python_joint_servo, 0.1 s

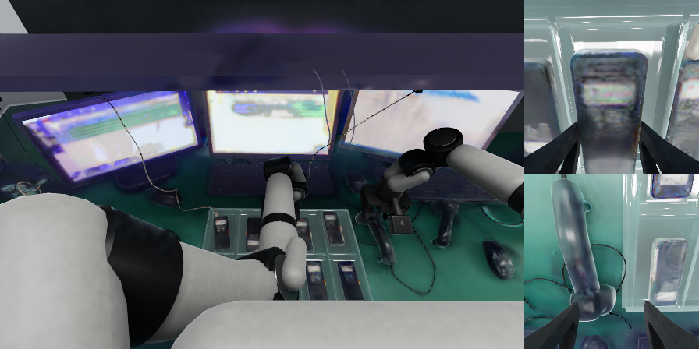R joints -27 46 -31 -89 -69 -69 -57, 466 -243 124, 0 0 -100, 1 100 0, 52. L joints 2 -34 1 -76 -15 84 19, 484 11 43, 1 2 -100, -2 -100 -2, 45. Torso joints 709. Base. Camera 63 61 695, 70 0 -72, 0 -100 0
right.servo_j([-0.477, 0.806, -0.536, -1.554, -1.203, -1.213, -0.995])
right.gripper.move(0.052)
left.servo_j([0.043, -0.588, 0.024, -1.331, -0.269, 1.466, 0.325])
left.gripper.move(0.045)
torso.move(0.709)
base.move(0.000, 0.000, 0.000)

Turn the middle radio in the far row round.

left.servo_j([0.053, -0.618, 0.057, -1.290, -0.283, 1.427, 0.337])
left.gripper.move(0.000)
